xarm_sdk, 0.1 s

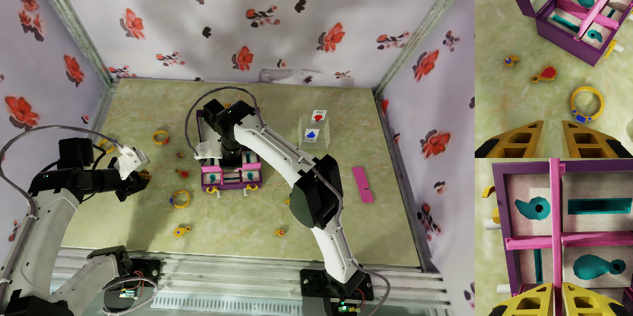R 318 27 98, -1 11 -99, 99 13 0, 4. L 240 251 150, 45 -53 -72, -76 -65 1, 11. Camera -21 -15 784, 47 2 -88, 6 -100 1
right.set_servo_cartesian([318.0, 27.1, 98.5, 179.9, -6.7, 97.6])
right.set_gripper_position(37)
left.set_servo_cartesian([240.4, 251.0, 149.6, 179.1, -44.0, -48.5])
left.set_gripper_position(96)

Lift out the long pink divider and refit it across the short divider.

right.set_servo_cartesian([321.1, 27.8, 97.5, 179.6, -7.3, 96.8])
right.set_gripper_position(0)
left.set_gripper_position(93)
